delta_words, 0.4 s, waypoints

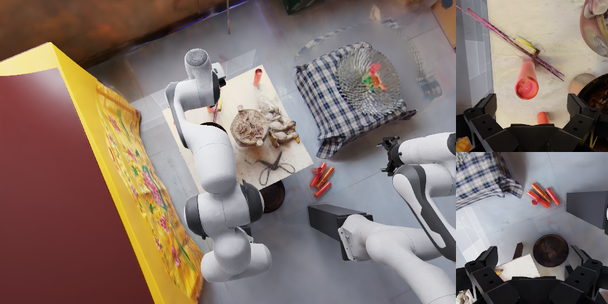R 595 971 98, -2 100 1, 7 1 -100, 85. L -107 1051 384, 0 100 -2, 43 -1 -90, 85. Camera 1285, -1 99 12, 100 1 0

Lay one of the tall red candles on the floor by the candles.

L left 2 down 61 away 7 tipaway 1 close 6
